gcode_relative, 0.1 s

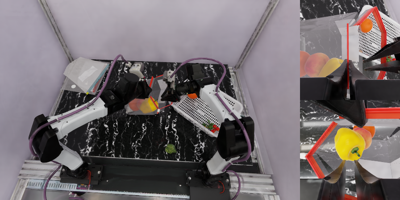R 323 -71 228, 4 90 -43, 100 -3 4, 13. L 340 -5 265, 79 -46 -40, -31 -87 39, 2. Camera -188 -42 967, 55 4 -83, 6 -100 0

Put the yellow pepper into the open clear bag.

T1 G91 G1 X0.4 Y-4.2 Z5.0 A0.0 B0.0 C0.0 S13.4
T2 G91 G1 X-0.6 Y2.8 Z0.5 A0.3 B0.2 C0.1 S0.0
